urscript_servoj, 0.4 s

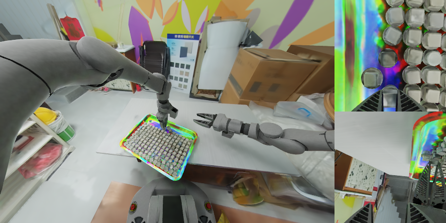R joints 52 -81 -156 -103 -128 -39 -6, 525 -174 174, 62 72 -30, -78 59 -20, 44. L joints -50 3 140 -64 -46 12 -53, 558 42 45, 0 0 -100, -87 49 0, 17. Base. Camera 51 25 646, 75 -1 -66, -1 -100 0
servoj([0.9015, -1.4085, -2.7272, -1.8021, -2.2277, -0.6765, -0.1008]) # right
rq_move(162) # right
servoj([-0.8753, 0.0519, 2.4422, -1.1155, -0.8009, 0.2011, -0.9187]) # left
rq_move(219) # left
set_base([0.000, 0.000, 0.0000])

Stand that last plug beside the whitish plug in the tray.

rq_move(159) # right
servoj([-0.8681, 0.0495, 2.4429, -1.1086, -0.7997, 0.1986, -0.9169]) # left
rq_move(250) # left
set_base([0.000, 0.000, -0.0001])
